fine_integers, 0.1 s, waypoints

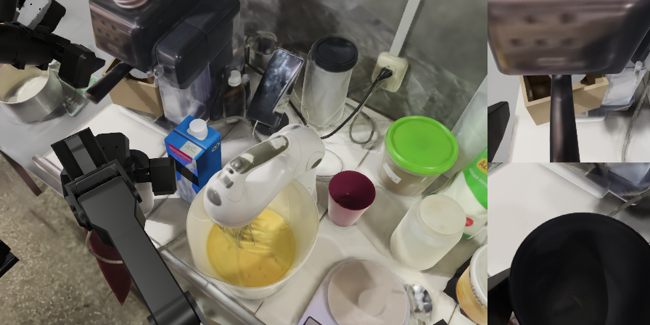R 264 210 145, 55 49 -68, 67 -74 0, 74. L 346 365 290, 77 2 -64, 2 -100 -1, 86. Camera 47 -211 789, 46 33 -82, 59 -81 0
26421,21044,14475,-24699,-9478,-10827,7409,34602,36470,29004,-28348,-174,-13212,8600

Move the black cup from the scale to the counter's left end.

26449,21274,13597,-24670,-9541,-10837,5780,34593,36479,28958,-28351,-181,-13196,8600
